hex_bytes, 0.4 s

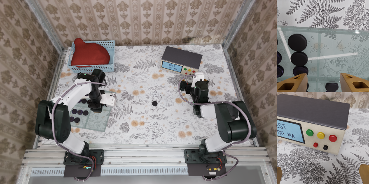R 275 852 551, 3 36 93, 100 -1 -3, 93. L -242 872 409, -1 100 -3, -9 -3 -100, 40. Camera 944, -3 87 49, 100 4 0

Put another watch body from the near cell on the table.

80080080080080080000048990D8257F1806815922
